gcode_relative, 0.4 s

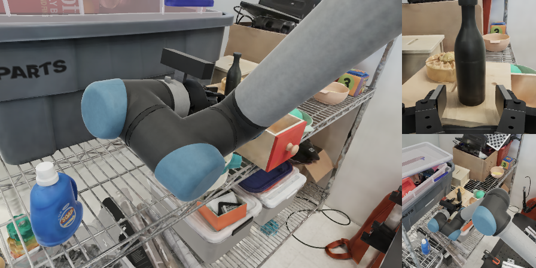R 712 -31 134, 17 -96 -21, -99 -16 -3, 48. Camera 357 366 356, 61 -60 -52, -66 -75 8

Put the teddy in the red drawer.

G91 G1 X-13.4 Y49.1 Z-1.7 A20.8 B7.9 C9.6 S12.9
